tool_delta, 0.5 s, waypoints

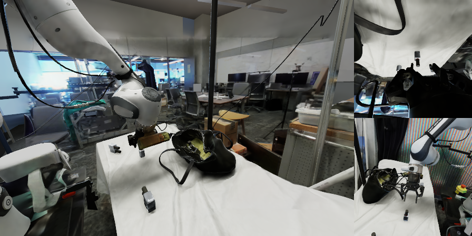R -203 327 591, -34 82 47, -83 -2 -56, 65. Camera 435, -1 30 95, 100 4 0

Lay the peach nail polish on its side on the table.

R511490592501501498499
